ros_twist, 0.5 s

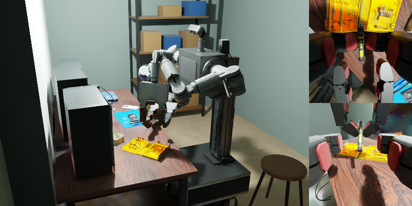R 369 126 109, 58 81 -9, 81 -58 -1, 103. L 418 190 107, 11 12 -99, 74 -67 0, 2. Camera 935 1680 852, -32 -88 -34, -94 34 0

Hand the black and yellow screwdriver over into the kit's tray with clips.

right_twist: {linear: {x: -0.011, y: -0.017, z: 0.028}, angular: {x: 0.01, y: 0.00, z: 0.00}}
right_gripper: {position: 0.106}
left_twist: {linear: {x: 0.000, y: 0.000, z: 0.000}, angular: {x: 0.00, y: 0.00, z: 0.00}}
left_gripper: {position: 0.000}
